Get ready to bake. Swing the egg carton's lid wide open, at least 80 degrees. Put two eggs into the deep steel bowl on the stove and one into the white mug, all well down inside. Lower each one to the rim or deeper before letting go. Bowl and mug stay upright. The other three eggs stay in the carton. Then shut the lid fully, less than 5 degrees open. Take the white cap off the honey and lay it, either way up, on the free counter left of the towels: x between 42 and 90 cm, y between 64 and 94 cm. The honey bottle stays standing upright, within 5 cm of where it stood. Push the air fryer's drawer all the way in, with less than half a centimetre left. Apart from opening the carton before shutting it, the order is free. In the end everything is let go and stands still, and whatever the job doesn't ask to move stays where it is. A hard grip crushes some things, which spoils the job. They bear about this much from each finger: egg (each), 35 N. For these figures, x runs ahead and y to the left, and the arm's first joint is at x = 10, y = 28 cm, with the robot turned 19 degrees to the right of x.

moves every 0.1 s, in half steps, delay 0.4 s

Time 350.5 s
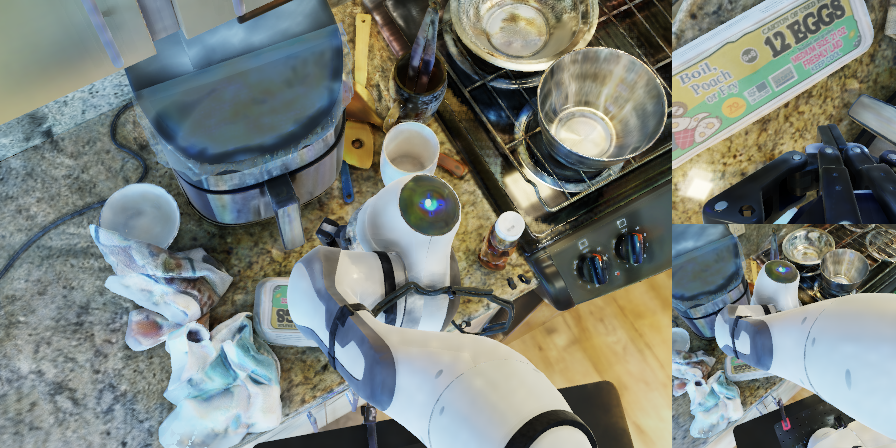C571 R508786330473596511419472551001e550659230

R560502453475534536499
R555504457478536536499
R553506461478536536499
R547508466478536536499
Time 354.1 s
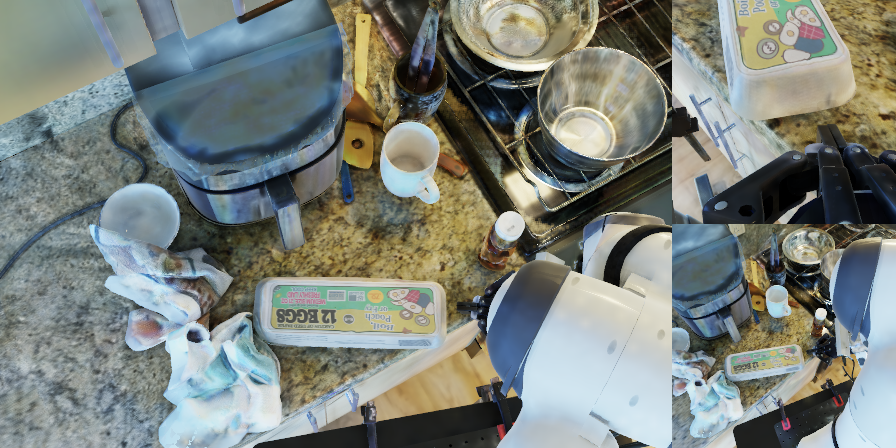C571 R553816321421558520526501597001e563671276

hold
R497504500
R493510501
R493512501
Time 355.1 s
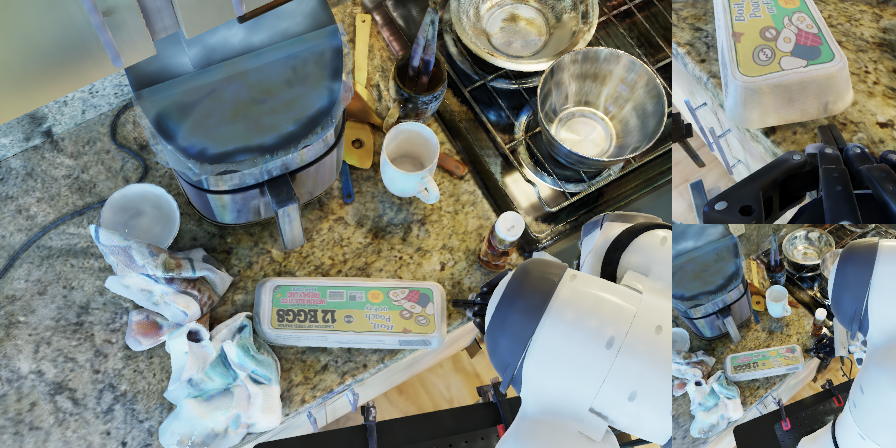C571 R551817322421557522526500597001e562671277

R496522501
R494524499
R496522501
R494522499
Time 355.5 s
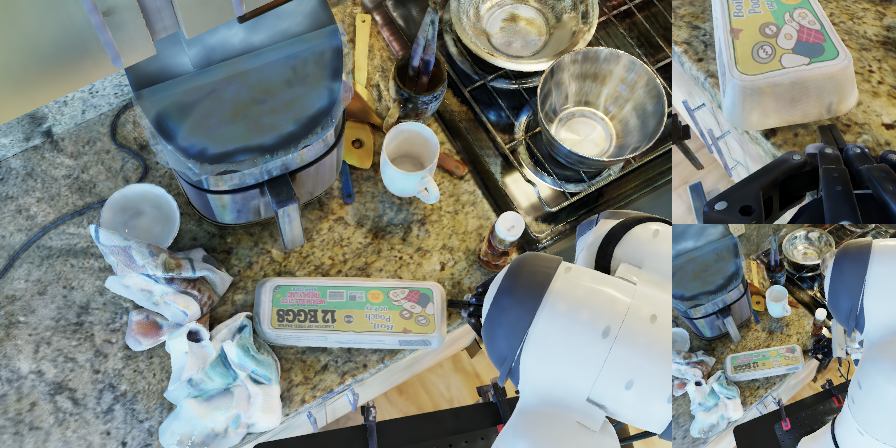C571 R550819322420557522526500597001e562673280

R494524499
R496524498
R496526498
R500500500500500500499
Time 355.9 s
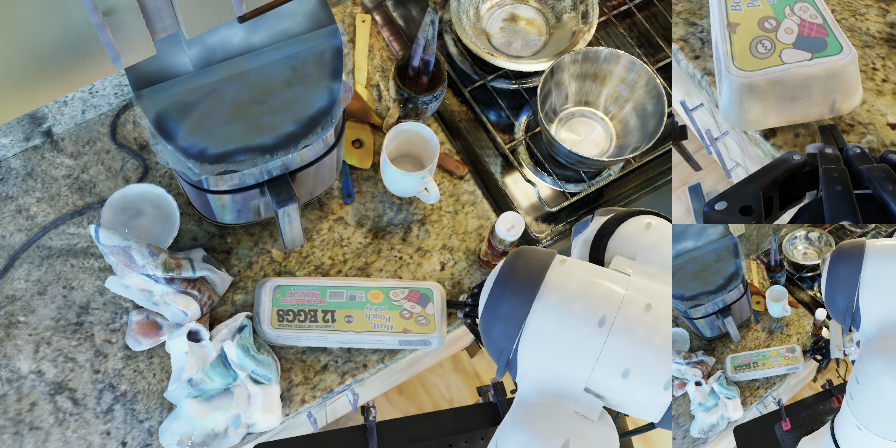C571 R548821323420556522526500597001e562674282

R500500500
hold
hold
R502496496
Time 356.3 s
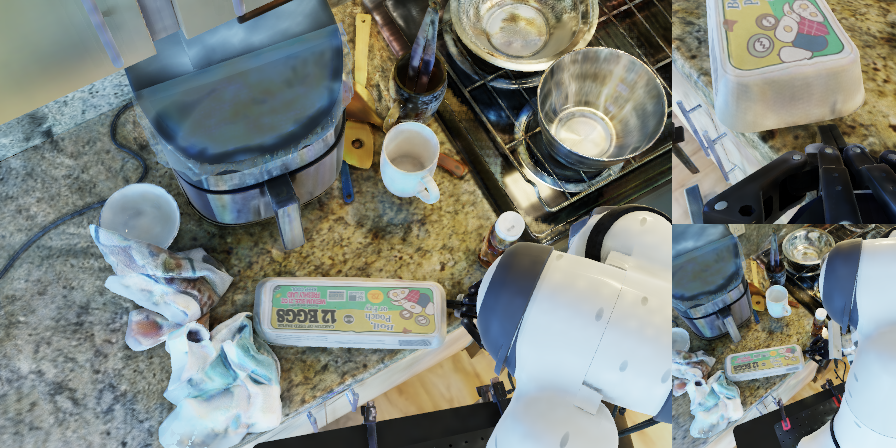C571 R547822323420556522526499596001e562675283

R504492492495500497499
R501488492
R499486493
R499480493
R498474491495500497499
R497466490495498497499
R495460488495498497499
R496454485495500497499
R494450484495500497499
R493446482495500497499
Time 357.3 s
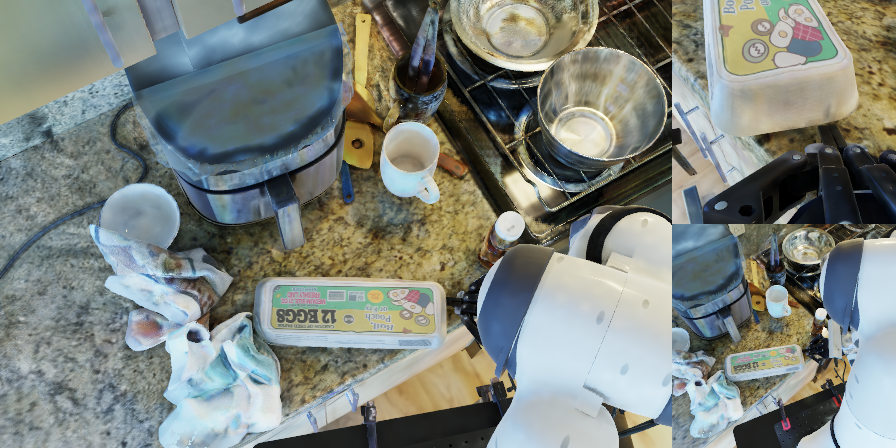C571 R547821324420556523526499596001e562674282

R493444482495500494499
R492444481495500494499
R492446478495502494499
R492458481496502495499
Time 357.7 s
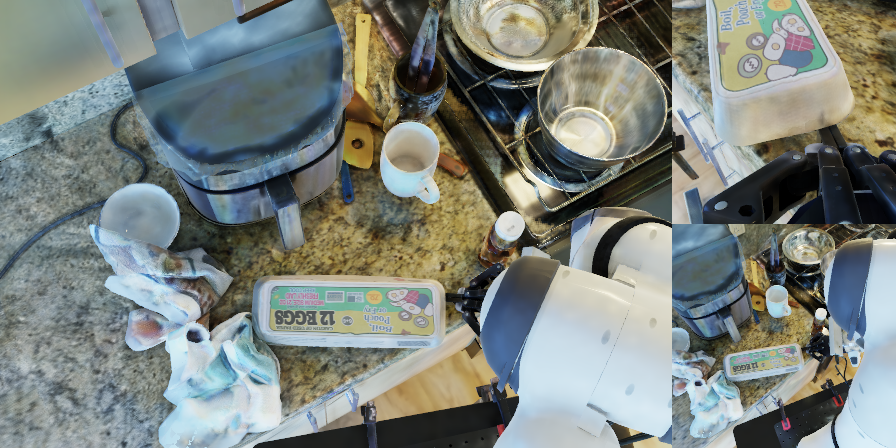C571 R547816324420555522526499597001e562671278

R492472481495502497499
R492484481493500495499
R495492481493500495499
R493494482493498495499
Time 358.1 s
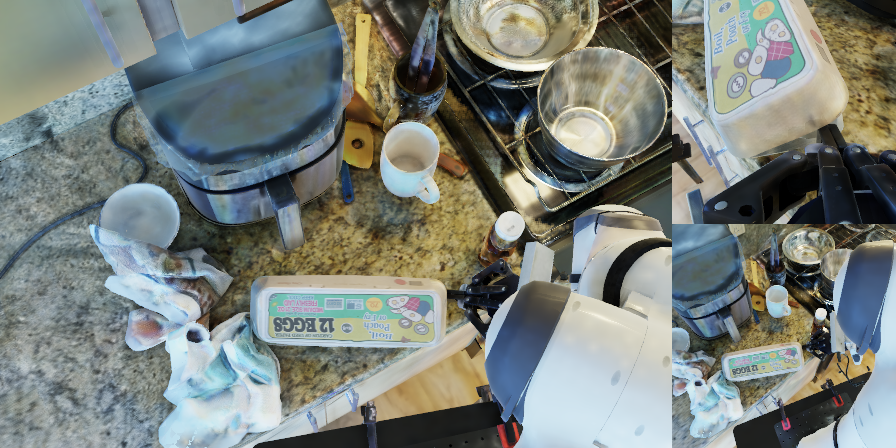C571 R547810324420555522526499597001e562667271

R494496484493498495499
R494494487496500495499
R495494491
R498494494
